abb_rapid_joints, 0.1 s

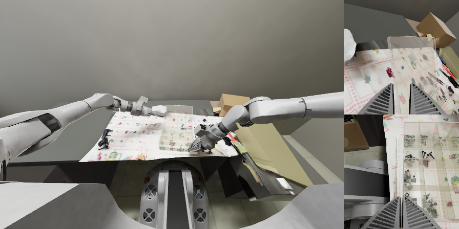R joints 33 -74 -136 -135 45 -30 24, 191 -91 42, 2 50 -87, 100 -5 0, 3. L joints 24 55 58 -79 -78 43 -37, 441 91 93, 26 -81 -52, -54 -57 61, 29. Base. Camera -108 26 596, 75 0 -67, 0 -100 1
T_ROB_R: MoveAbsJ [32.9,-74.1,-136.0,-135.0,44.7,-30.4,23.5], vmax, fine, tool0;
T_ROB_R: g_MoveTo 2.6;
T_ROB_L: MoveAbsJ [23.7,55.4,57.6,-78.6,-78.4,43.3,-37.1], vmax, fine, tool0;
T_ROB_L: g_MoveTo 28.9;
Set_base [0.0,0.0,0.0];

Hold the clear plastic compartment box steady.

T_ROB_R: MoveAbsJ [32.9,-74.1,-136.0,-134.8,44.6,-30.4,23.7], vmax, fine, tool0;
T_ROB_R: g_MoveTo 0.0;
T_ROB_L: MoveAbsJ [24.3,59.4,57.7,-85.2,-72.9,37.7,-39.6], vmax, fine, tool0;
T_ROB_L: g_MoveTo 28.7;
